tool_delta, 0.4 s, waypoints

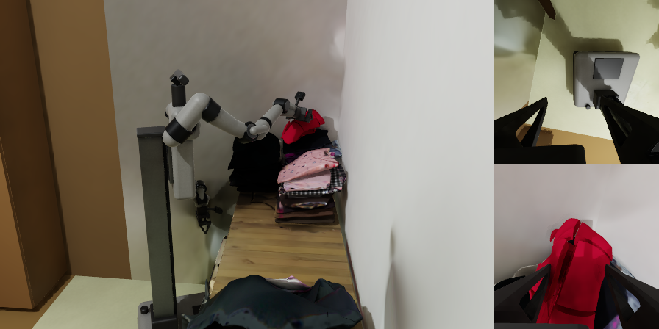R 294 543 2209, 53 42 74, 81 -1 -58, 88. L -235 1140 2113, 6 100 1, 26 -1 -97, 89. Base. Camera 919, 0 34 94, 100 0 0

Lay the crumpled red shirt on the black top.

R543507411498510500502 B500500500
